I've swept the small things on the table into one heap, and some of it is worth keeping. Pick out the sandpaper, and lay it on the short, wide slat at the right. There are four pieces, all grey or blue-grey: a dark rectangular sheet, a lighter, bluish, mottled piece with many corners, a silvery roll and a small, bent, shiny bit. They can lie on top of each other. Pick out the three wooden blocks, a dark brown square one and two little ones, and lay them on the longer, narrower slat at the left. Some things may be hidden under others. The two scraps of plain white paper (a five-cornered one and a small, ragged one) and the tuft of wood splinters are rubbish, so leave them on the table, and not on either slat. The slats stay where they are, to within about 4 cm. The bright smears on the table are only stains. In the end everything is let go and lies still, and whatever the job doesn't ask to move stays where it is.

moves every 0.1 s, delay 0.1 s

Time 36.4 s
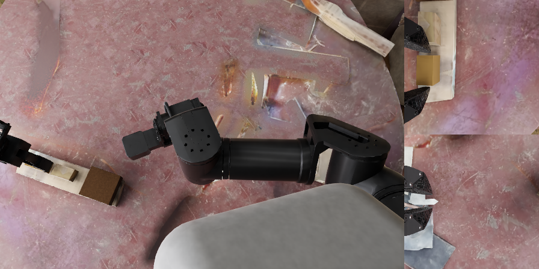C572 R490712305501600501462499592019e562632275 L397703292500600499404500529057e385597232

R501501499499500500491 L500473501
R501501500499500500493 L500466501
R501501500500500500495 L499467502
R502501499500500499495 L499471502
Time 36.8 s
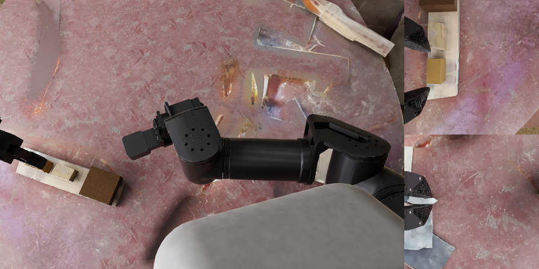C572 R490712305500600501461499592008e562632275 L397693292500600499404500529058e385594231

R502502499500500499495 L499484501
R502502499499500499495 L499494501
R502502498
R502502498
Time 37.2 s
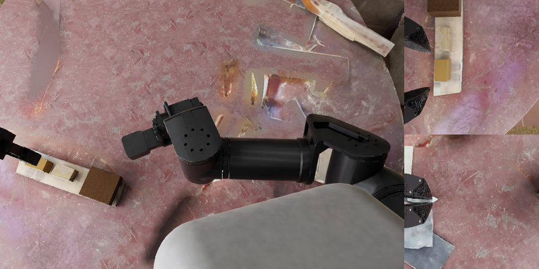C572 R490712305501600501461499592003e562632275 L397687293500600500404500529058e384592231

R502502498
R502503498499501500504
R502503498
R502503498
R502503498
R502503498
R502499497504500501523
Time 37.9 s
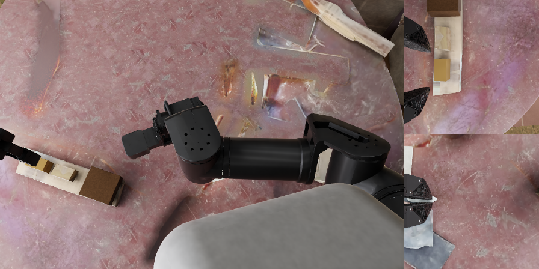C572 R490712305500600501462499592003e562633275 L397687292500600500404500529058e384592230

R502495497509499503523
R500493496514498505518
R498492497518498507507
R498496495511498505500
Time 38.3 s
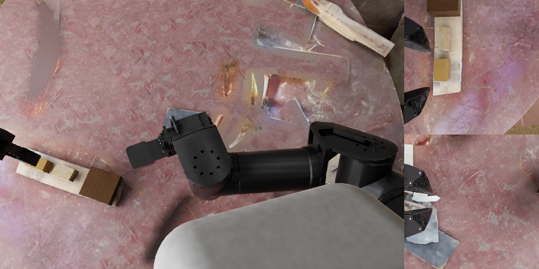C572 R491709305495598517462482591024e567635273 L397687292500600500404500529058e384592230

R499500495502498501500
R500499502
R500498502
R499498501
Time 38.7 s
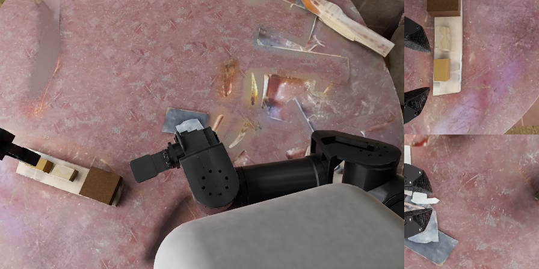C572 R491709304492597522461477589025e570636272 L397687292500600500404500529058e384592230

R499498501
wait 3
R499501500497498499500
R498503500494495498500
R500500500500500500500
R500500500500500500500
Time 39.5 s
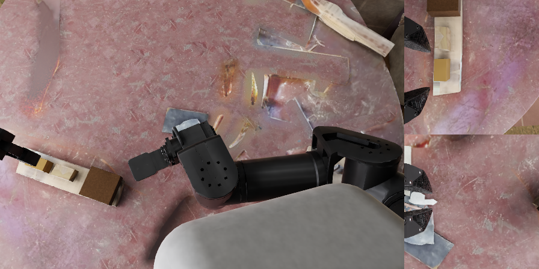C572 R490709304493598518458480589025e569635273 L397687292500600500404500529058e384592230

R498503495498497500500
hold
R501500502
hold
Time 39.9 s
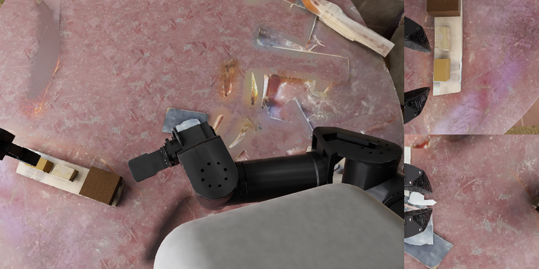C572 R490710303492598517457481588025e569635273 L397687292500600500404500529058e384592230

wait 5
R501499502498499499500
R502498503497498498500
R502497505
R501501503498498498500
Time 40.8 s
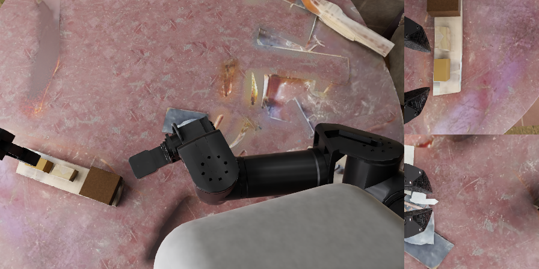C572 R491710304494599515455483588025e570634274 L397687292500600500404500529058e384592230

R500504500496497498500
R500503501498498498500
R499501501
R499502499
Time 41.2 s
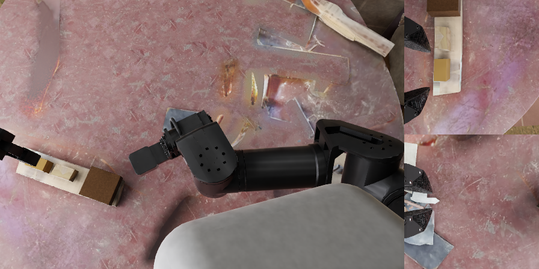C572 R491711304496599512452487587025e569634274 L397687292500600500404500529058e384592230

R499503499
R499503499
R499503498
R499503498
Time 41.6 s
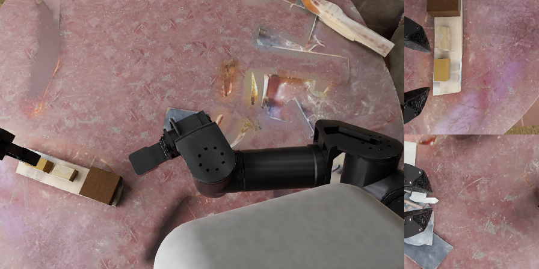C572 R491712305496599512452487587025e569634274 L397687292500600500404500529058e384592230

R499504498
R499504499
R499504498
R500500500
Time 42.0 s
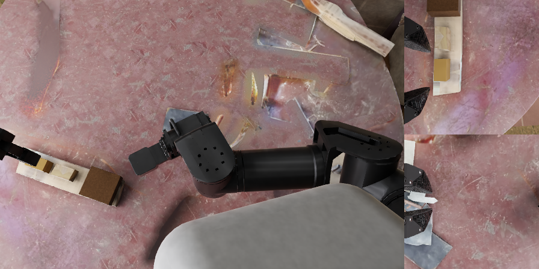C572 R491712305496599513452487587025e568634274 L397687292500600500404500529058e384592230

hold
R500499500
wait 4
R499501499500500500494
R500502500501500500494
R500502500501500500489
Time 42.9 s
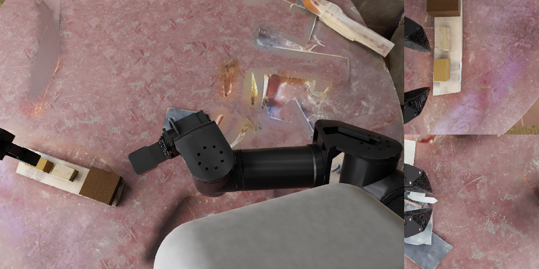C572 R491712305496599512452487587023e568634274 L397687292500600500404500529058e384592230

R500502499500500500489
R500501499500500500490
R500501499500500500492
R500502499500500500493
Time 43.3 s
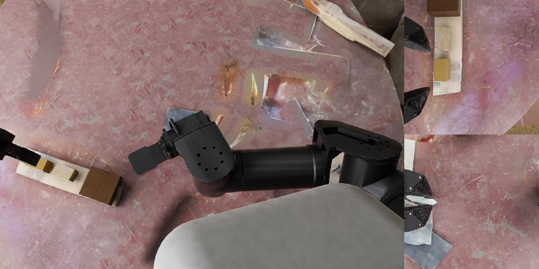C572 R490712305496599513452487587011e568634274 L397687292500600500404500529058e384592230

R501502498500500500495
R502502498499500500495
R502503498499500500495
R503504497
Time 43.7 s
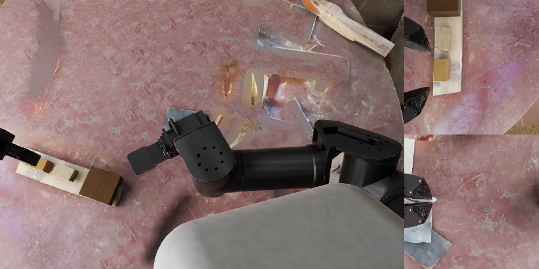C572 R490712305495599513452486587002e568634274 L397687292500600500404500529058e384592230

R502502499
R501501499
R501497499500500500522
R501494499500500500522
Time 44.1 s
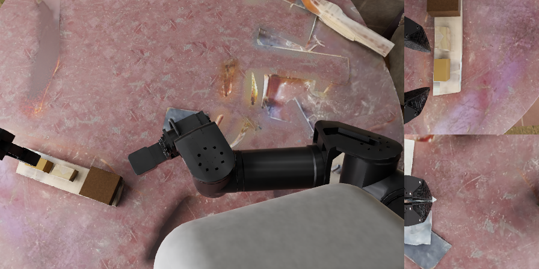C572 R490712305495599513452486587000e568634274 L397687292500600500404500529058e384592230

R500493498499500500518
R497493499500500500507
R497495500
R496497500
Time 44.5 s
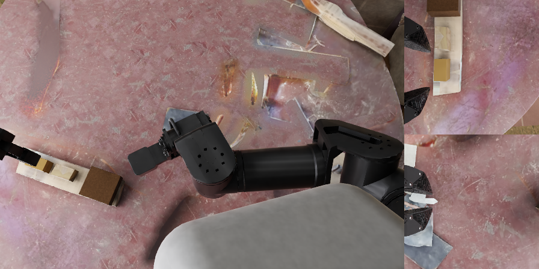C572 R491711304496599512452488587021e568633274 L397687292500600500404500529058e384592230

R498497501
R498497501
R498497501
R498498502
R499498501
hold
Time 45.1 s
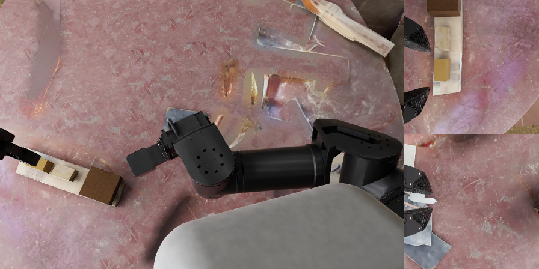C572 R490710304496599512452487587021e568633275 L397687292500600500404500529058e384592230

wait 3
R500502501
R500504501
R500505500
R499505498
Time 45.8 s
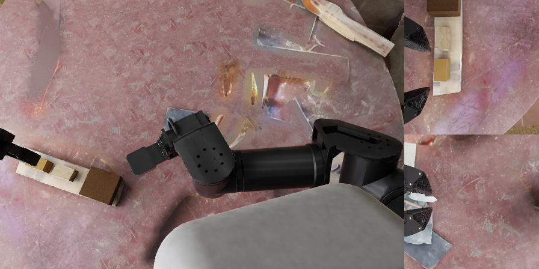C572 R490710304496599513452487587021e568633275 L397687292500600500404500529058e384592230

R499504498
R499504499
R499505499
R499505499
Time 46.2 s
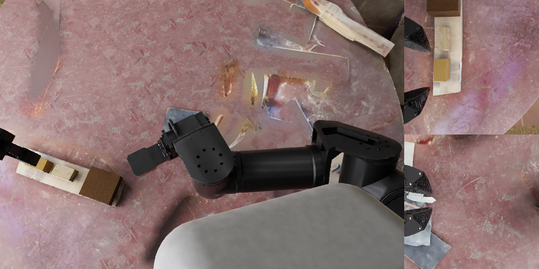C572 R490712304496599513452487587021e568634274 L397687292500600500404500529058e384592230

R499504498
R500505498
R500500500
R500500500
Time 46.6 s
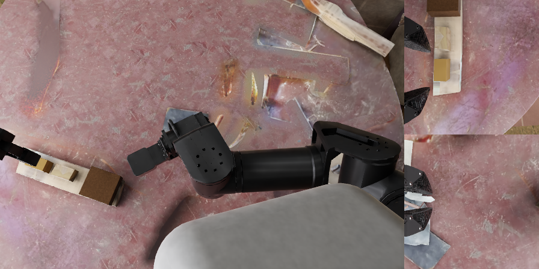C572 R490712305495599513452486587022e568634274 L397687292500600500404500529058e384592230

hold
hold
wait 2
R500502499500500500495
R500503499500500500495
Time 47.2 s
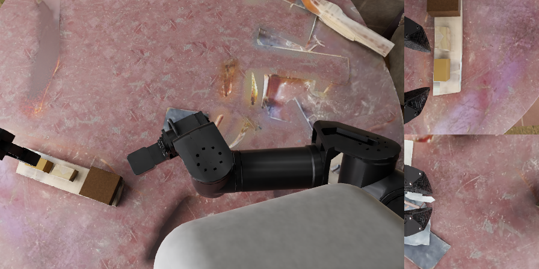C572 R490712305495599513452487587021e568634274 L397687292500600500404500529058e384592230

R500502499500500500492
R500502499500500500492
R501502499500500500493
R501502499
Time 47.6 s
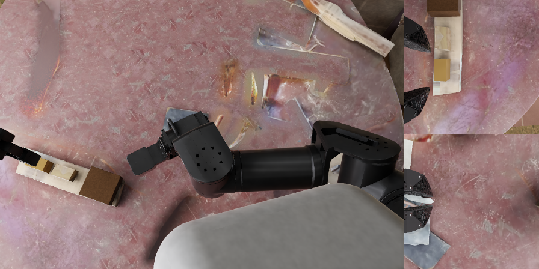C572 R490712305495599513452487587013e568634274 L397687292500600500404500529058e384592230

R501502499
R501502499
R501502499
hold
R501502499
R501502499
R501501499
hold
R501499499
R501498499
R501493500
